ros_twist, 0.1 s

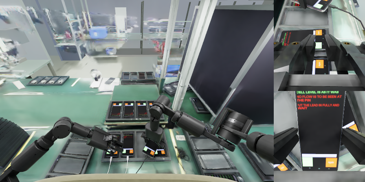R 472 -103 43, 7 -5 -100, -50 -87 1, 74. L 431 94 87, 1 -70 -71, -100 -3 1, 18. Base. Camera 113 0 753, 80 0 -61, 0 -100 0

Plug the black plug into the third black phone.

right_twist: {linear: {x: 0.030, y: 0.089, z: -0.013}, angular: {x: 0.03, y: 0.01, z: 0.85}}
right_gripper: {position: 0.063}
left_twist: {linear: {x: 0.000, y: 0.000, z: 0.000}, angular: {x: 0.00, y: 0.00, z: 0.00}}
left_gripper: {position: 0.020}
cmd_vel: {linear: {x: 0.000, y: 0.000}, angular: {z: 0.00}}
